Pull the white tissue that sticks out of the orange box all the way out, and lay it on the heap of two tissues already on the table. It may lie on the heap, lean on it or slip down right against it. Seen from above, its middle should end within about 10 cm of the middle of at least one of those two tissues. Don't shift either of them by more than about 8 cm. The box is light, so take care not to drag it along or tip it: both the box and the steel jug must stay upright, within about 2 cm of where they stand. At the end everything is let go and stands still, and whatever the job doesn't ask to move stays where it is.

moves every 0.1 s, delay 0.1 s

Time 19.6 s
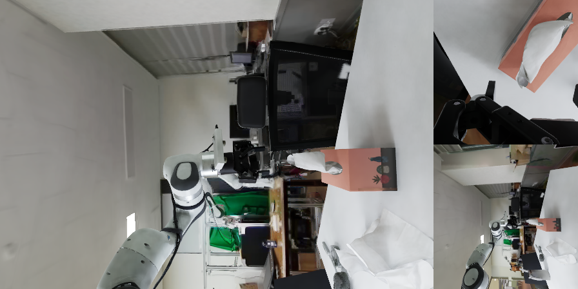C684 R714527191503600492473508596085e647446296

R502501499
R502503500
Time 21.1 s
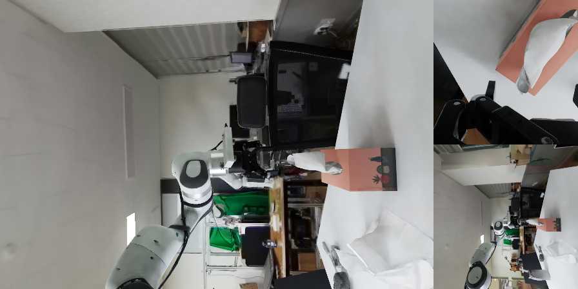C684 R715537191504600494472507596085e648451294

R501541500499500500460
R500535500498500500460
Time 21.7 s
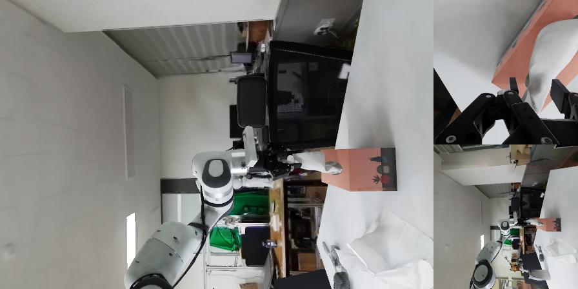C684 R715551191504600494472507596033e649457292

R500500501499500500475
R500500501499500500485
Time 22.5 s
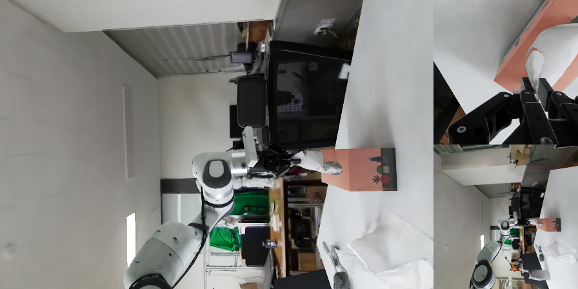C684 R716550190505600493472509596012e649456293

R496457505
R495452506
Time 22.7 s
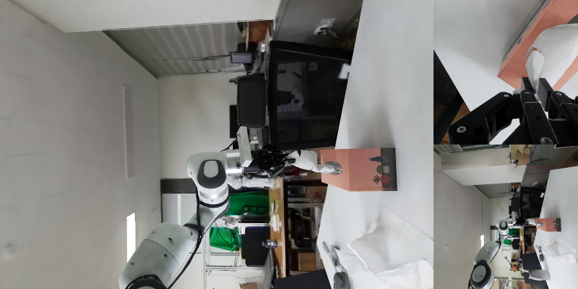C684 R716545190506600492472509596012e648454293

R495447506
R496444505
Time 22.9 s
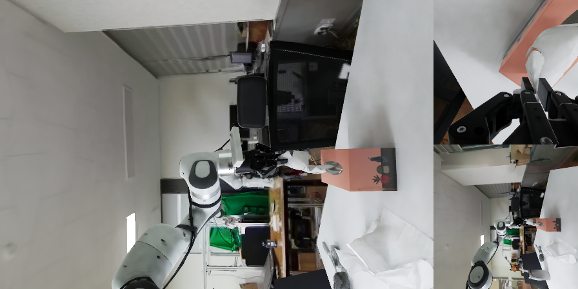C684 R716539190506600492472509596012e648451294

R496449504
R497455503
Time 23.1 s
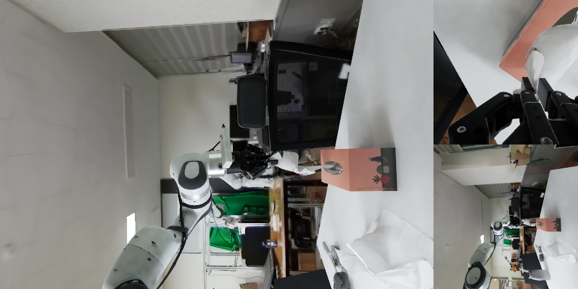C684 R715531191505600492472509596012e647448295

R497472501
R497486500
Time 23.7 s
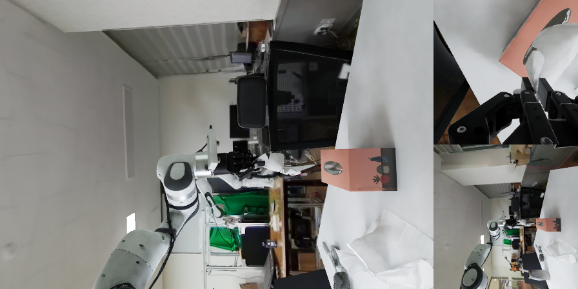C684 R715522192505600493472509596012e647445296

R498498498
R499498497
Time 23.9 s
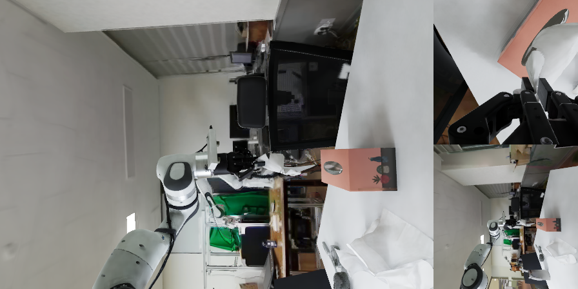C684 R715522192505600493472508596012e647445296

R500500496
R501502496
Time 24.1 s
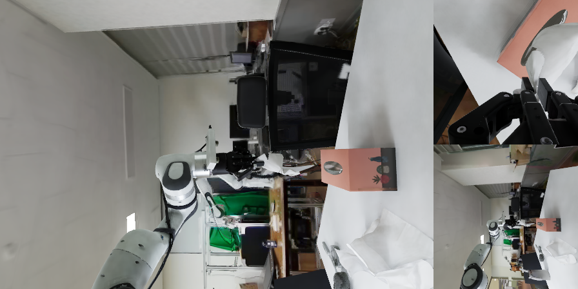C684 R714521192505600494472507596012e646445296

R501503497
R501503498
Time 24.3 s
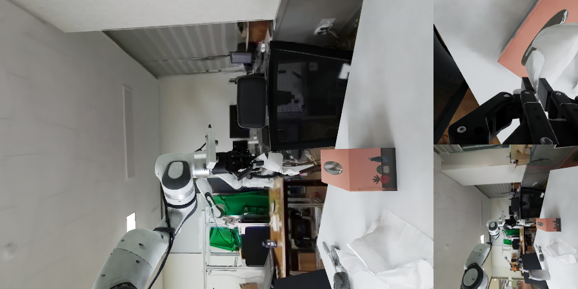C684 R715521192505600494472507596012e646446296

hold
hold
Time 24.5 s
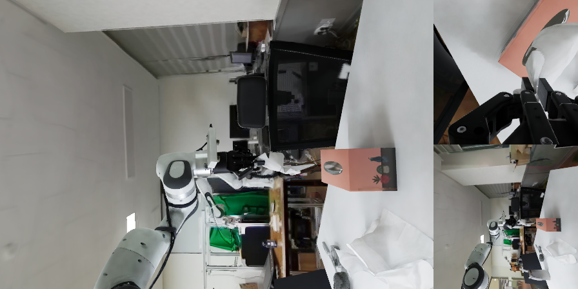C684 R715522191505600494472507596012e647447296

hold
R499498501
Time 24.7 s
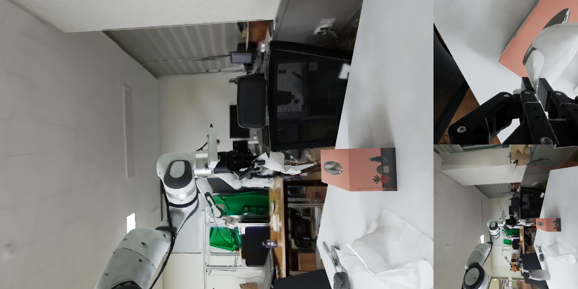C684 R715522191505600494472507596012e647447295

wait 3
R492499511500496502490
R486499521501492502490
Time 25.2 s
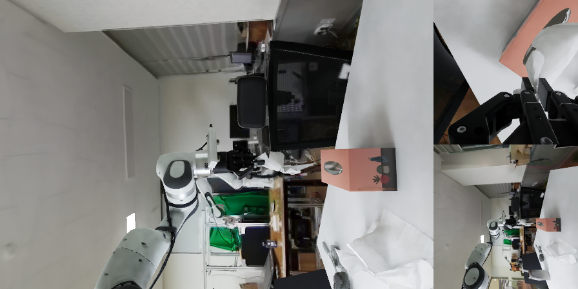C684 R715522191505600494472507596012e647447295

R473499541502484503490
R462498558504477503490
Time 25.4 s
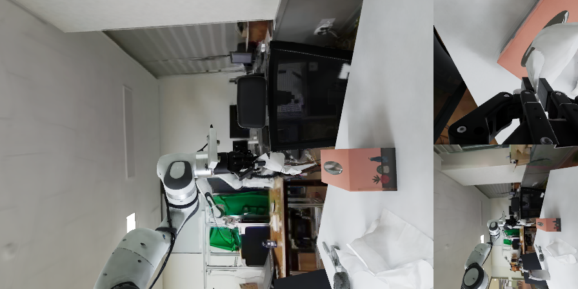C684 R714522193504600494469507595012e646445296

R451500575505472503490
R443501586506469503490
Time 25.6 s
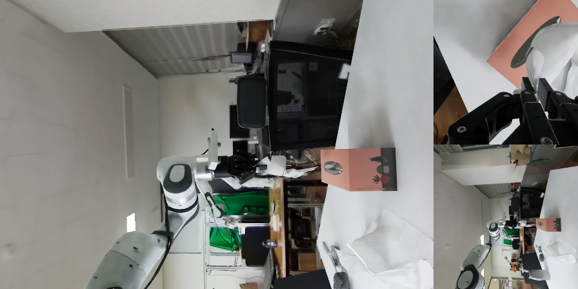C684 R711523198503600497458505591012e643437299

R440508592506467503490
R439513594505467504490
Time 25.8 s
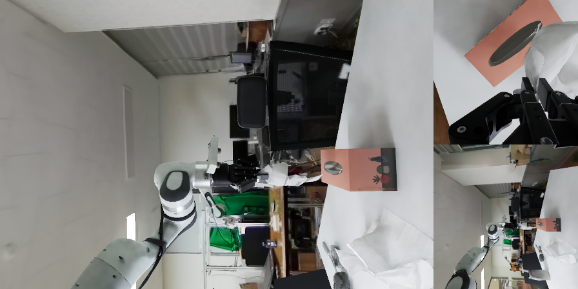C684 R705523208502600501445501583012e639428304

R441521593505467504490
R443527591504467503490
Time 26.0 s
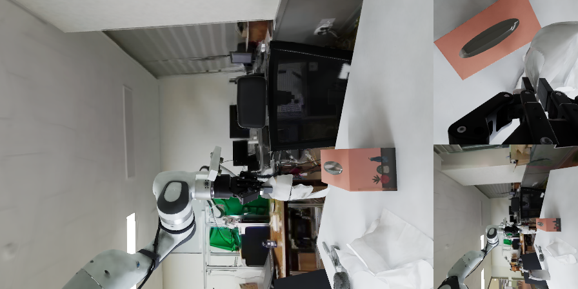C684 R697525220500600505431496573012e634419310

R448533584504468503490
R452538577504469502490
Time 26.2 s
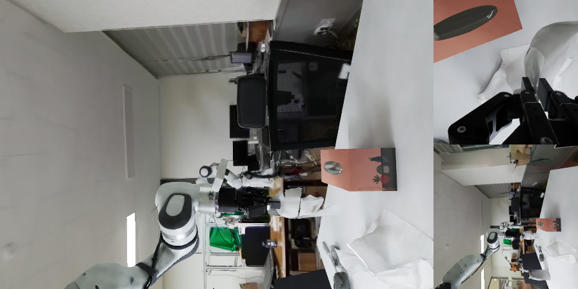C684 R691530232497600508420493560012e631414316

R458543569503470502490
R464546563503471502490
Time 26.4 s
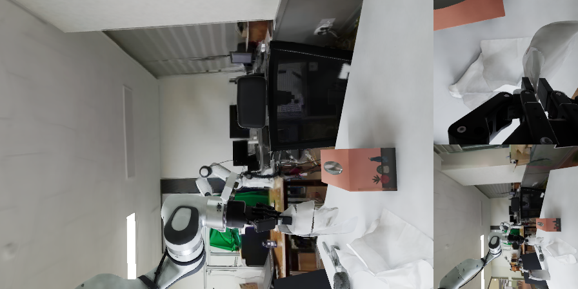C684 R685536243493599510412489546012e629411319

R473550551503472502490
R481551542504472501490
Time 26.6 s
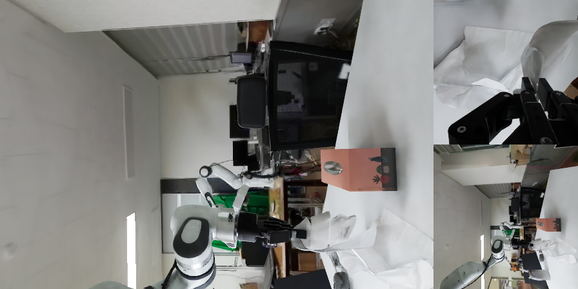C684 R681544252490599511406487532012e629410321

R496549520502480500490
R510549502501488499490
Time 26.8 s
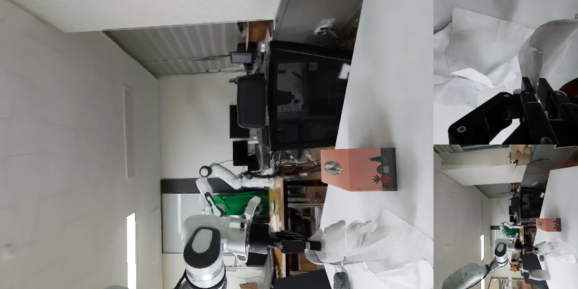C684 R679549257488599512403485522012e629410321

R521547485500495499490
R529545475
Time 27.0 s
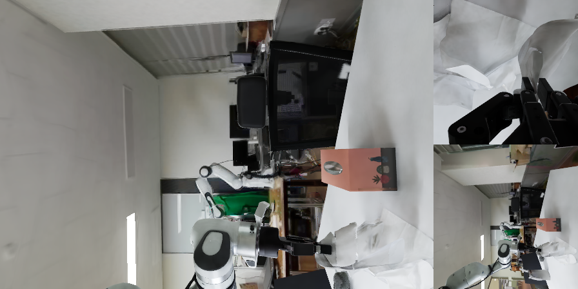C684 R680557259487598511402485513012e631413317

R531544470
R530544468
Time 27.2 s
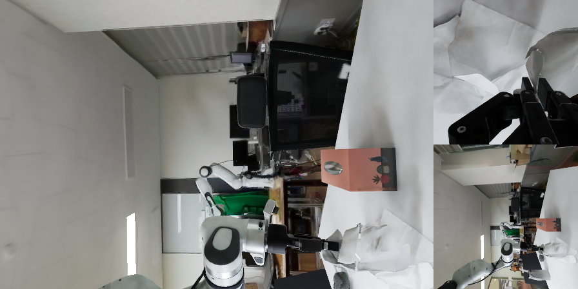C684 R685562257487598512402486511012e634417312

R525545470
R521546473
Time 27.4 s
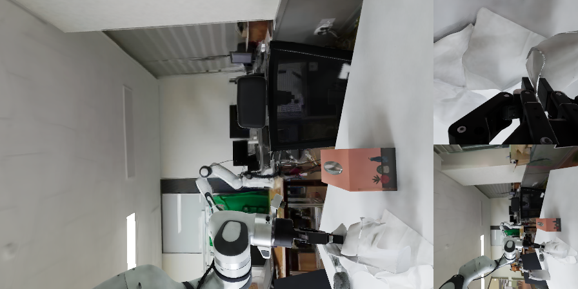C684 R690568253488599512401487510012e637423307

R517543476
R514539479
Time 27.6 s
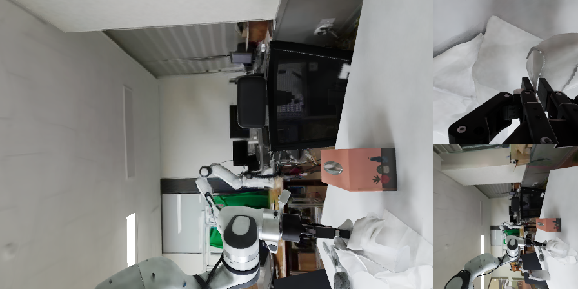C684 R693574250488599512401487510011e640429303

R507527484
R502517489
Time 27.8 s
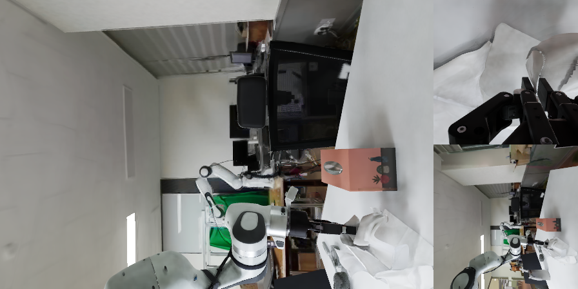C684 R696579248488599512401487510011e642434301

R498508492
R496503495
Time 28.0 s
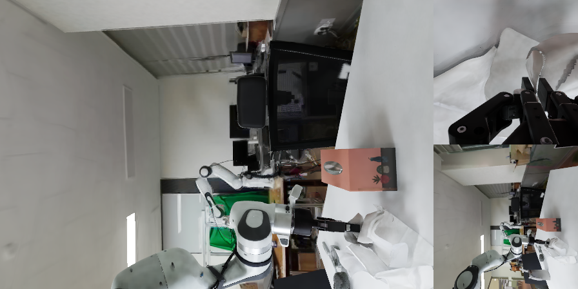C684 R697582246488599513401487510011e643437299

R494501496
R494502497
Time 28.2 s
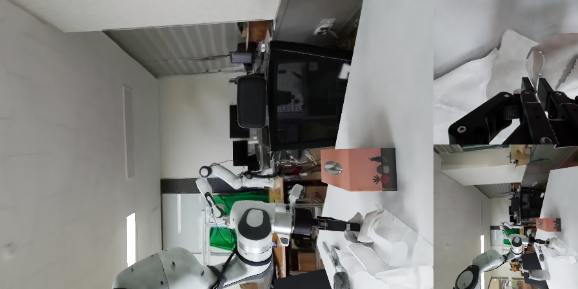C684 R698582246489599512401487511011e644437299

R494502498
R496501499
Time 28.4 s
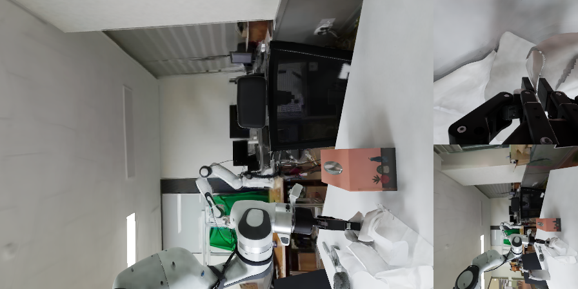C684 R697582245488599512402486511011e644437299

hold
hold
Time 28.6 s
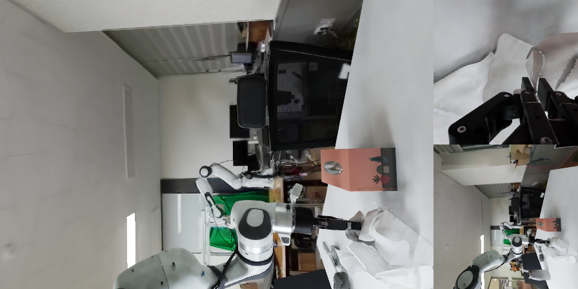C684 R696582245487599511402486512011e644437300

hold
hold
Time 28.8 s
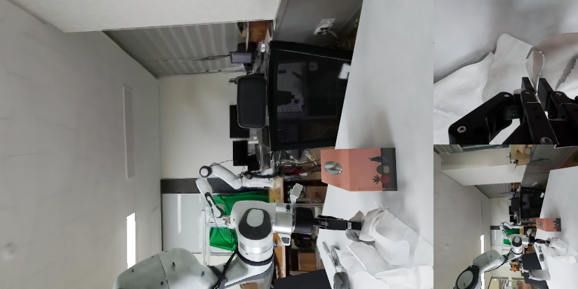C684 R696582245487598511402485512011e645437300

R500499501500500500523
R500498501500500500523
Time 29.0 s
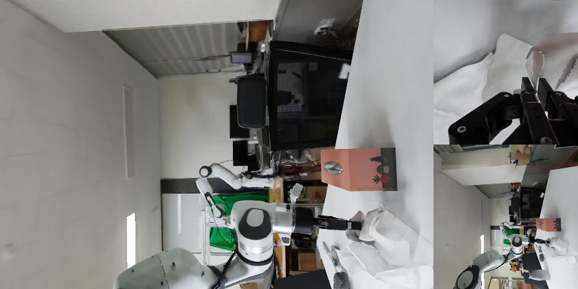C684 R696582245487598511402485512011e645437300

R501496500500500499539
R501495500500500499528
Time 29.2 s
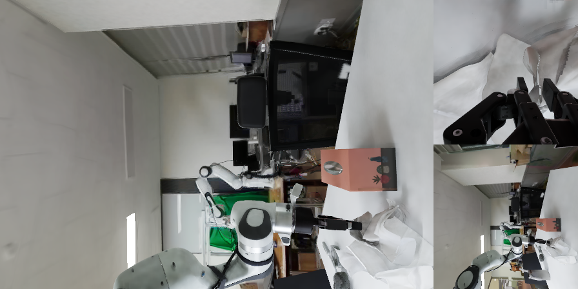C684 R696582245487598511402485512029e645437300

R502486499500500499526
R503476498500500499514
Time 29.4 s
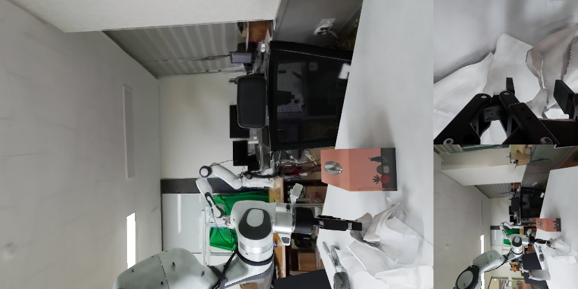C684 R696582245487598511402485512050e644437300

R504465498500500500523
R504457499501500500513
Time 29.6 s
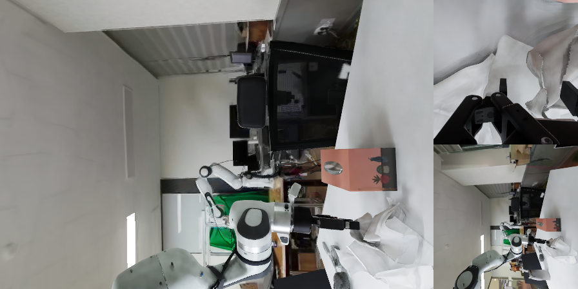C684 R697580244487599510402486512062e644436300

R503449501502500500515
R503445503
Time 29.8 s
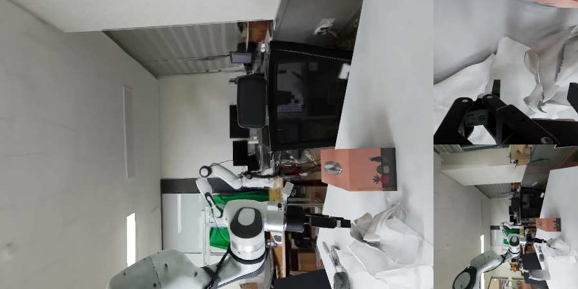C684 R697575243486599509402485512075e644434302

R502435505503500499506
R501427507503500498500
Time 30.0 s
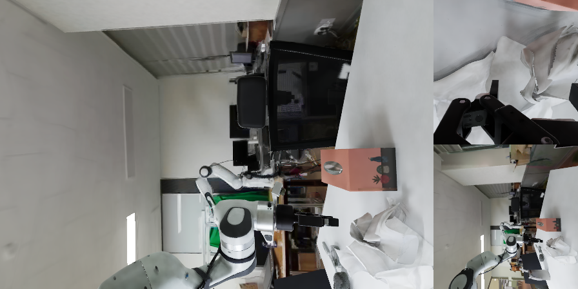C684 R698568242485599508402484512078e642430304

R500424509503500498505
R500426510504500497500
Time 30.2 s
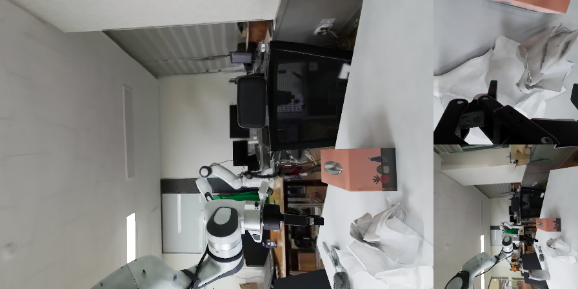C684 R698558241485599508402484512081e640426307

R499439512504500497500
R499453513505499497500
